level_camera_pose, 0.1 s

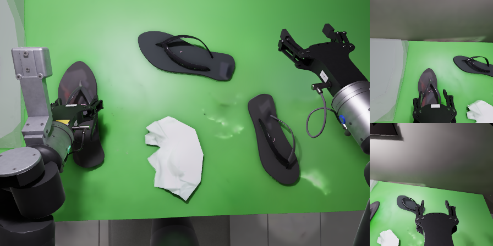R 250 447 162, -14 60 79, 99 3 15, 70. L -178 607 59, -2 87 49, 100 -1 5, 70. Camera 689, 9 100 2, 100 -9 0
R562612291486560579599503515070 L456652265498587549600499505070

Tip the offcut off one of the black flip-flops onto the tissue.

L455652265497589545600500506070
